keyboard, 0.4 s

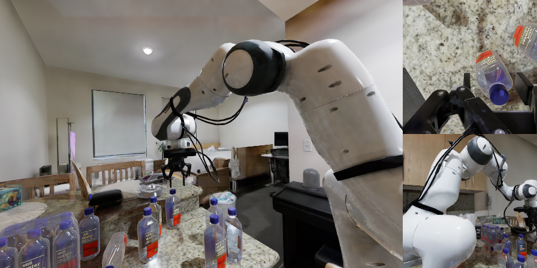R -119 237 747, 2 100 3, -97 2 -26, 56. Camera 455, 0 0 100, 100 3 0

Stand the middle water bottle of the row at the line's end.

> a12 r1 w16 x1
